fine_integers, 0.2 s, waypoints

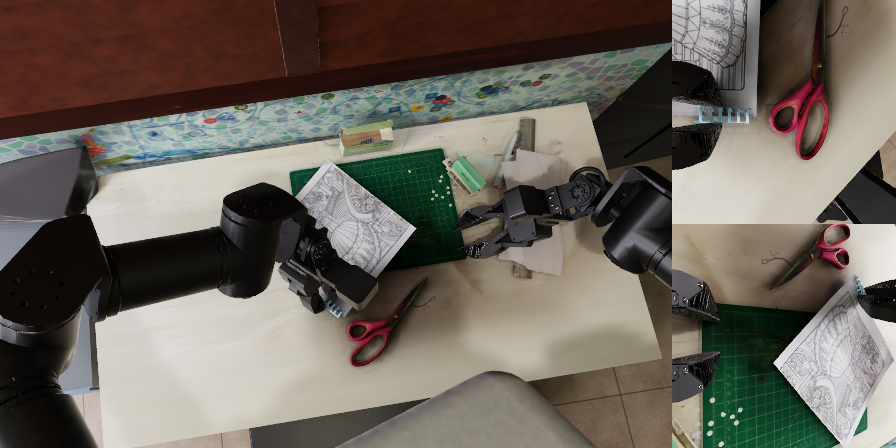R 373 -212 14, 0 64 -76, 100 0 0, 31. L 300 51 21, -33 -12 -94, -66 74 14, 15. Camera 200 48 1022, 23 -4 -97, -16 -99 0
37314,-21246,1381,-18134,-18155,-6600,3142,30043,5062,2146,10206,-25876,-138,1472

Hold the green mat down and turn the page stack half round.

37213,-21241,1184,-18190,-18148,-6541,3068,31280,5391,2047,7016,-26978,-861,0
